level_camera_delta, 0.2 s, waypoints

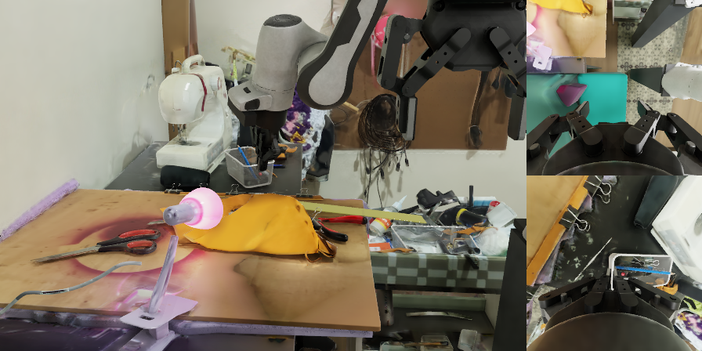R -4 345 1141, -13 95 30, -41 -33 85, 4. L 173 108 451, 1 100 1, 100 -1 -6, 85. Camera 409, 0 31 95, 100 0 0

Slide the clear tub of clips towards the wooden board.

R508489462501502501496
